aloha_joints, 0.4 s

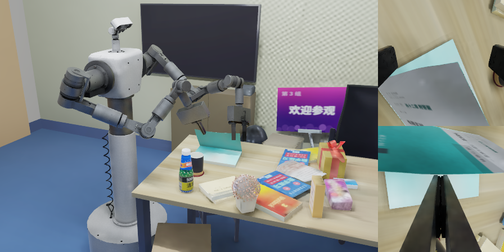R joints 154 -111 -129 -74 23 105 -38, 474 96 165, 39 27 -88, 92 -2 40, 0. L joints -142 -102 117 -61 -32 92 -12, 673 120 144, 13 -41 -90, -42 -85 32, 93. Camera 1034 -1675 877, -32 88 -34, 94 34 0
[-2.470, -1.774, 2.048, -1.066, -0.553, 1.597, -0.205, 0.99, 2.680, -1.935, -2.244, -1.295, 0.396, 1.826, -0.655, 0.00]

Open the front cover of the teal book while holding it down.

[-2.451, -1.760, 2.077, -1.059, -0.566, 1.563, -0.202, 0.99, 2.680, -1.935, -2.244, -1.295, 0.396, 1.826, -0.655, 0.00]
